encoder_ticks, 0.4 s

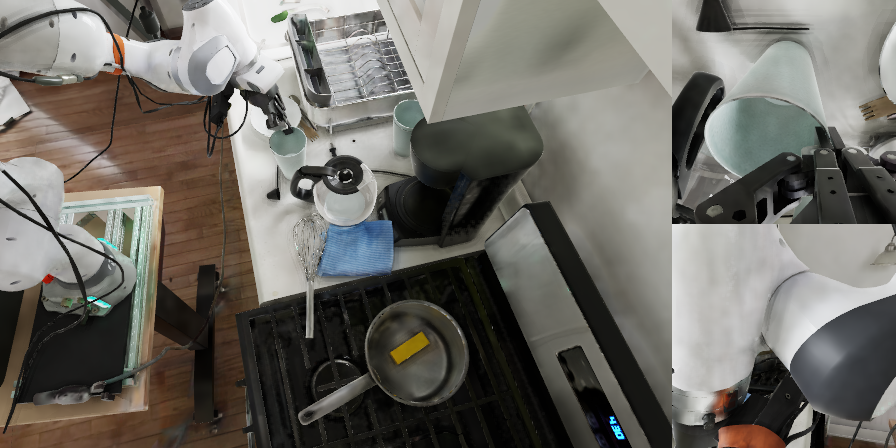R joints -1 -2 34 -135 -30 143 56, 483 267 125, 35 -12 -93, 1 99 -12, 4. Camera 536 -408 958, 4 44 -90, 99 -10 0
2039,2021,2439,511,1711,3677,2687,4

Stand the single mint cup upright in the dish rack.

2052,1962,2432,532,1801,3621,2608,0
